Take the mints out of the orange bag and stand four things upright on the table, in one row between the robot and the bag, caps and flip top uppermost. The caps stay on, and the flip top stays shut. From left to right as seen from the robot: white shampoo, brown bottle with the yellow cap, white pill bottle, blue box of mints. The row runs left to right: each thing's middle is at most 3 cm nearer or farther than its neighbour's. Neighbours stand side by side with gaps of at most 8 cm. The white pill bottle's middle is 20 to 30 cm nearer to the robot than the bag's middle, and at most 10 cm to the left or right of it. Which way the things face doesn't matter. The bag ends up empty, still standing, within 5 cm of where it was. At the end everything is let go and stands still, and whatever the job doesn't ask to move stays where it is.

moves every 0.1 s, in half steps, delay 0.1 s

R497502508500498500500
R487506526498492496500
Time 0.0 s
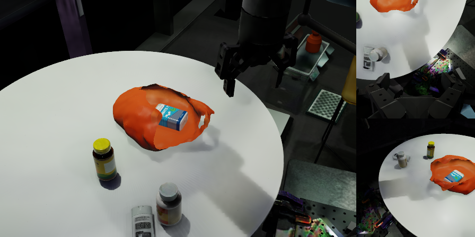C541 R534609392500600498595501531085

R469516555496480492500
R452528590493468487500
R432548625491456483500
R414570654486446479500
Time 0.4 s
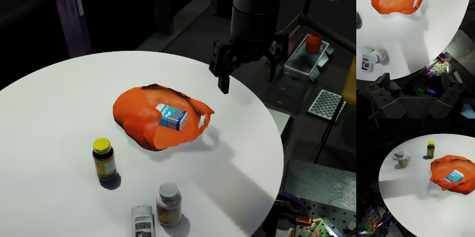C541 R530611400503600496592498540085

R400598676483436476500
R391626689479430475500
R415606647482444481500
R413628648479442481500
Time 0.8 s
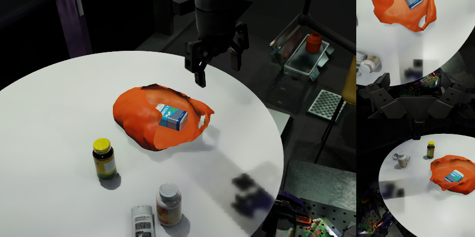C541 R518622421515599492578494562085

R413648645479442481500
R411670649475438480500
R413686643475438480500
R421684626475442483500
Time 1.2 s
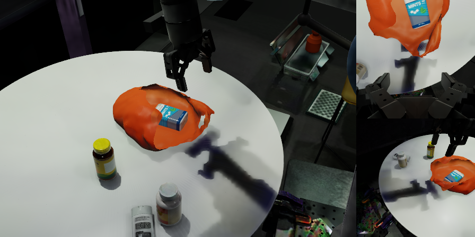C541 R509636436523597488563494577085

R436666600478450485500
R453630572483462489500
R470588545488476493500
R483554525494486495500
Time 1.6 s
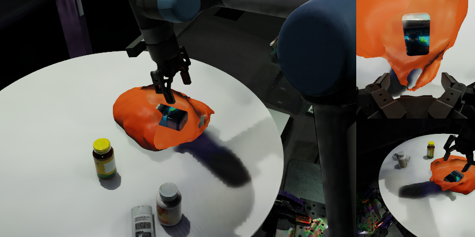C541 R501656450532594486545498589085

R491530511495492496500
R496516505
R499510502
R498506499
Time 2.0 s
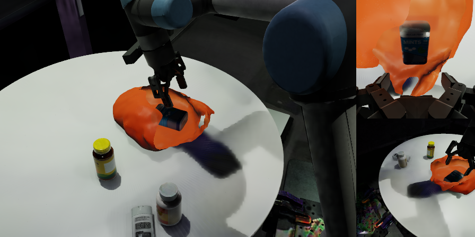C541 R500660452534593485541500591085

R500506497
R500504497
hold
hold
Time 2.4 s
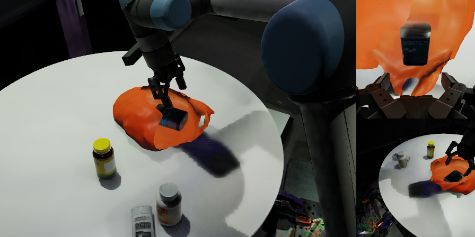C541 R499661452535593485540500592085

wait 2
R499510502500502500490
R496522502500502500490
R492534504500502500490
R489542504
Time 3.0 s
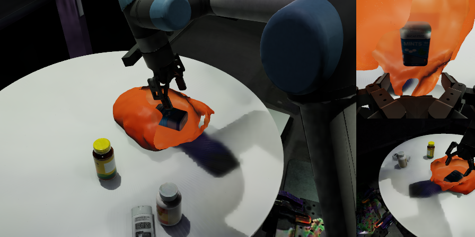C541 R499662452535593485541500591080

R489546504500502500494
R489546504
R490544503
R493538502
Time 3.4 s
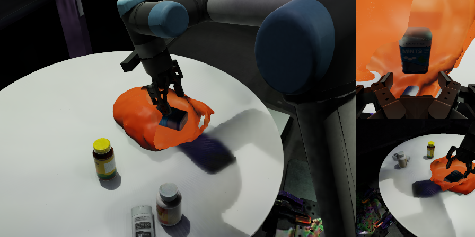C541 R498667453535593485541500591075

R494534501
R494532501
R497532500
R497530500
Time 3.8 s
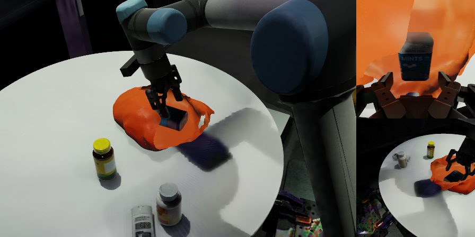C541 R497671453535593485541500591075

R497528500
R497526500
R498524499
R498522499
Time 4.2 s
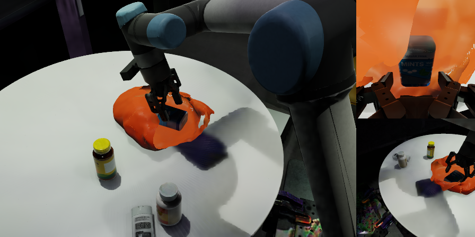C541 R497674453535593485541500591075

R498520499
R498518499
R498516499
R498516499
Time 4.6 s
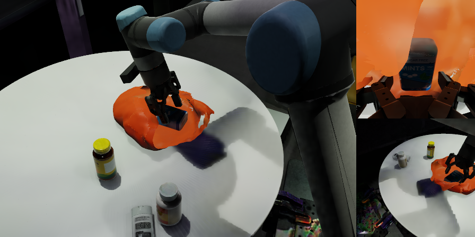C541 R497676453535593485541500591075

R498514499
R498514499
R500512500
R500512500
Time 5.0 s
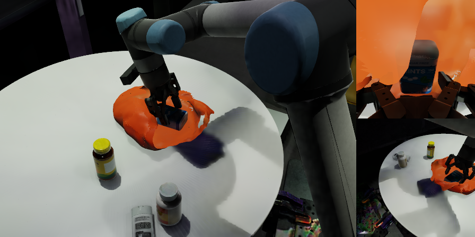C541 R496677453535593485541500591075

R500512500
R500512500
R500512500
R498510499
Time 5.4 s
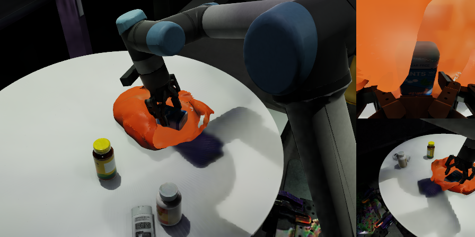C541 R496679454535593485541500591075

R500510497
R500510497
R501510498
R500510500
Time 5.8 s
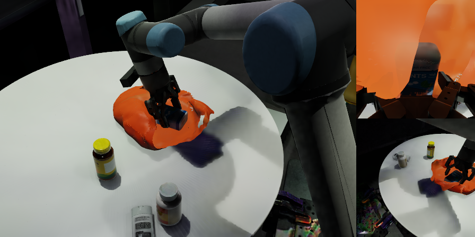C541 R496679454535593485541500591075

R500508500
R500506500
R501504498
hold
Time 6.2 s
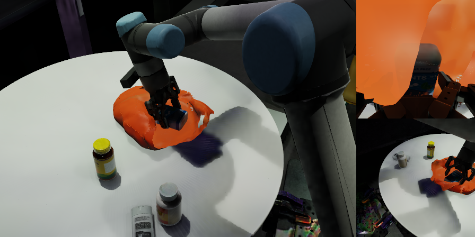C541 R496680454535593485541500591075

hold
hold
hold
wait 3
R499498502500500500460
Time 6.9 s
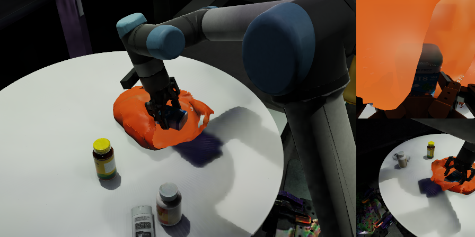C541 R496681453535593484541500591075

R499498502500500500460
R499498502500500500460
hold
R499498502502500501460
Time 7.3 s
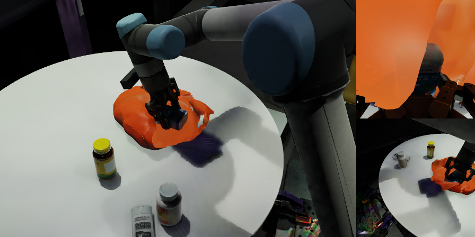C541 R496680453535592484541500591056

R499498502502500501460
R500486500502500501460
R503474500500500500460
R504462498
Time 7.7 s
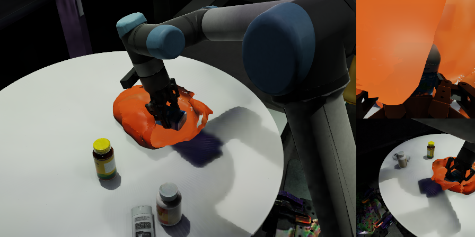C541 R496680453534593485541500591056

R504454498
R504448498
R504446498
R506444499
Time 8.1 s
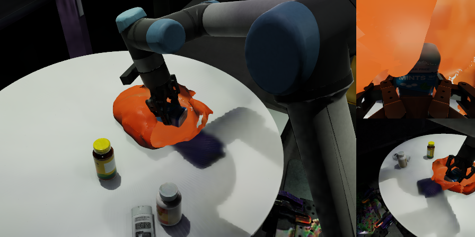C541 R497675453535592484541500591056

R506444499
R506454499
R506454499506504502490
R506454499510506503490
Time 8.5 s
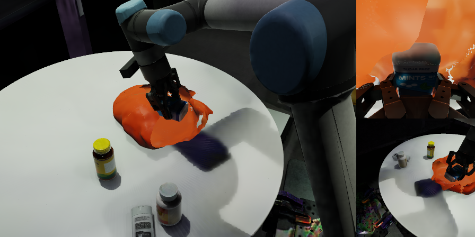C541 R497670452535592484541500591056

R506450499513510506490
R508448499516512505490
R507456498515512504490
R510456497521516506490
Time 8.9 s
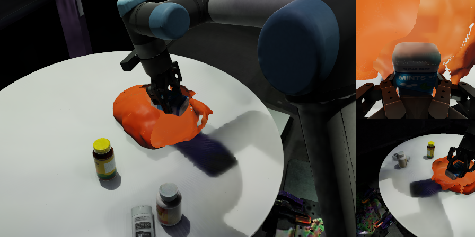C541 R497665452532594488545496589056

R510456497527522508490
R508460496528522510490
R508458496533526510490
R508456496537528511490
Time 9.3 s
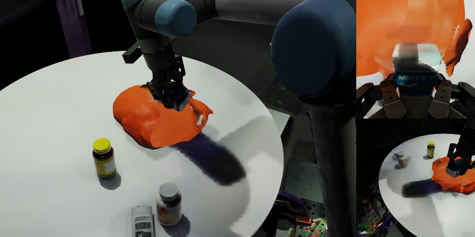C541 R498660452528596495553489584056

R507458495534526509490
R507456495534526509490
R507454495534526509490
R507452495534526509490
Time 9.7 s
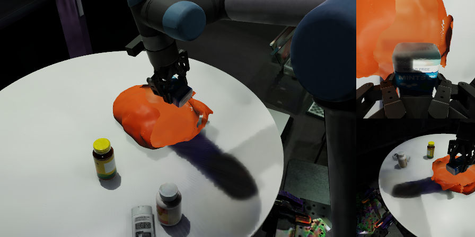C541 R499655452525597506563480575056

R505462494527520508490
R504474495518512506490
R502484494510506503490
R501490496506502502490
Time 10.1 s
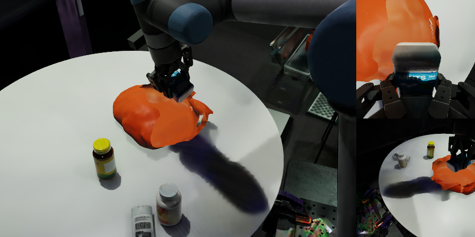C541 R500651452522596514569474567056

R501494496
R501496496
R501498496
hold
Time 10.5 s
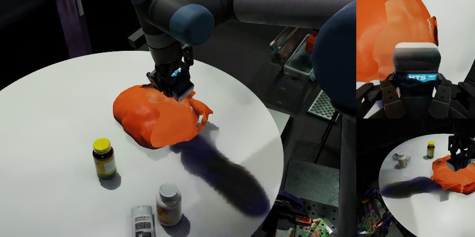C541 R500650452522596515570474567056

hold
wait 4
R510500497504504501490
R522500492509508502490
R531500486512512504490
